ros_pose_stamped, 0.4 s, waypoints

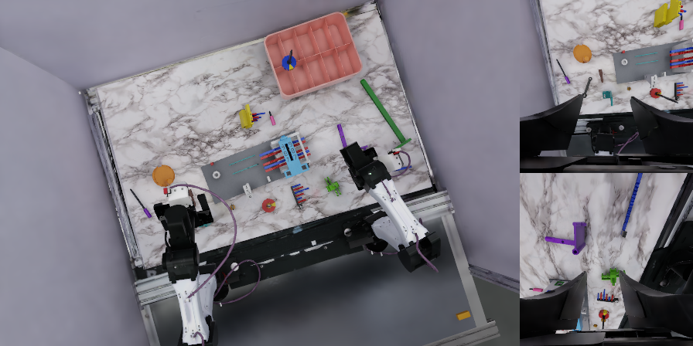R 211 -293 125, 13 -39 -91, -99 -16 -7, 60. L 253 270 269, 65 -5 -76, -7 -100 0, 89. Camera 228 49 1462, 5 -1 -100, -29 -96 0
right_pose: {position: {x: 0.2113, y: -0.2935, z: 0.1245}, orientation: {x: 0.739, y: -0.641, z: 0.178, w: 0.106}}
right_gripper: {position: 0.0605}
left_pose: {position: {x: 0.2529, y: 0.2700, z: 0.2694}, orientation: {x: 0.937, y: -0.034, z: 0.348, w: 0.012}}
left_gripper: {position: 0.0890}

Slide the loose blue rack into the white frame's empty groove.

right_pose: {position: {x: 0.1830, y: -0.3248, z: 0.0892}, orientation: {x: 0.647, y: -0.718, z: 0.182, w: 0.184}}
right_gripper: {position: 0.0600}
left_pose: {position: {x: 0.2529, y: 0.2701, z: 0.2692}, orientation: {x: 0.937, y: -0.034, z: 0.348, w: 0.012}}
